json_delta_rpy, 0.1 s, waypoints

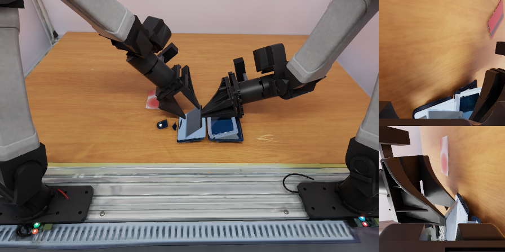R 209 -29 56, 0 95 -31, -5 -31 -95, 9. L 243 9 33, 0 -67 -74, -2 -74 67, 47. Camera -196 31 425, 70 -3 -71, -3 -100 2

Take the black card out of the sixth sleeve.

{"right": {"position": {"x": -3.9, "y": -5.2, "z": -18.6}, "rotation": {"roll": -6.6, "pitch": -0.6, "yaw": -1.1}}, "left": {"position": {"x": -6.3, "y": -10.0, "z": -1.7}, "rotation": {"roll": 5.9, "pitch": 1.0, "yaw": -0.2}, "grip": 0.59}}
